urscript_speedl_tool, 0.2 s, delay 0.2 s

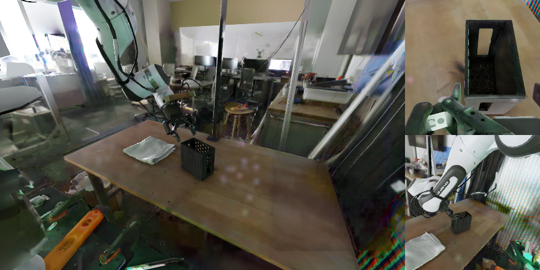R -57 334 629, 51 71 -49, -69 0 -73, 88. Camera 435, 1 45 89, 100 -3 0

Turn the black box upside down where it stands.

speedl(in_tool([-0.021, 0.002, 0.056, 0.00, 0.00, 0.00]), a=5)
rq_move(0)
